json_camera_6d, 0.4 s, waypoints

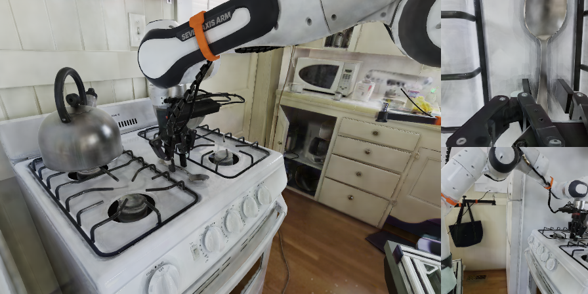R -118 49 623, 4 93 35, -68 28 -67, 34. Camera 330, 4 -90 -42
{"arm": {"position": [-0.118, 0.049, 0.623], "rotation": [0.731, 0.212, -0.649, -0.682, 0.285, -0.674], "gripper": 0.034}}

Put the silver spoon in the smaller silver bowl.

{"arm": {"position": [-0.118, 0.052, 0.624], "rotation": [0.748, 0.220, -0.626, -0.663, 0.290, -0.690], "gripper": 0.000}}
